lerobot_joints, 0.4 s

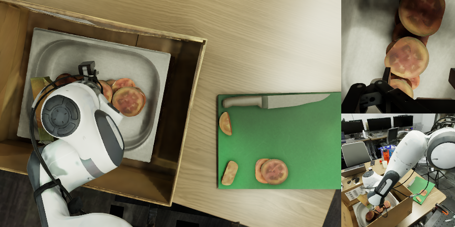R joints 21 34 8 -113 -9 149 110, 545 312 107, 4 4 -100, 97 26 5, 80. Camera 670 83 1256, -13 4 -99, 15 -99 -6
{"j1.pos": 21.5, "j2.pos": 34.0, "j3.pos": 7.8, "j4.pos": -112.7, "j5.pos": -9.3, "j6.pos": 149.1, "j7.pos": 110.1, "grip.pos": 96}

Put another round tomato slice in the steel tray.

{"j1.pos": 13.9, "j2.pos": 11.8, "j3.pos": 11.3, "j4.pos": -123.3, "j5.pos": -2.0, "j6.pos": 136.0, "j7.pos": 100.9, "grip.pos": 90}
